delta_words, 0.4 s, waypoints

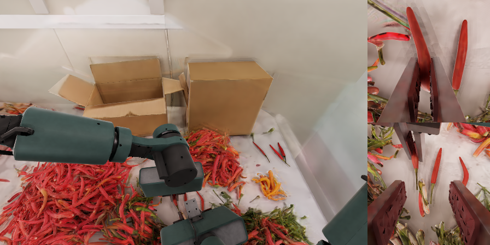R 9 479 145, -21 78 59, 95 1 33, 34. L -32 529 208, 1 100 -1, 99 0 12, 6. Base. Camera 559, -1 71 70, 100 1 0

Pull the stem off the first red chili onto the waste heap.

R left 8 down 21 away 18 tipaway 0 close 1 L right 14 up 31 away 10 tipaway 0 close 3 B500500500
